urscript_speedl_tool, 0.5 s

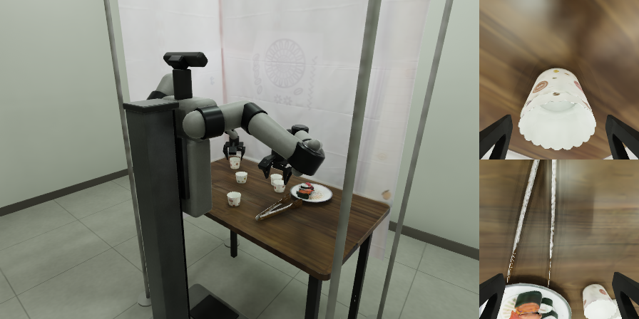R 152 487 1097, -3 100 2, -76 -4 65, 89. L -29 565 1568, 1 99 13, -100 0 8, 78. Camera 625, 0 34 94, 100 0 0

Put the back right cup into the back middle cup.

speedl(in_tool([0.000, 0.000, 0.000, 0.00, 0.00, 0.00]), a=5) # right
rq_move(3) # right
speedl(in_tool([0.031, -0.039, -0.060, -0.01, 0.00, -0.01]), a=5) # left
rq_move(31) # left
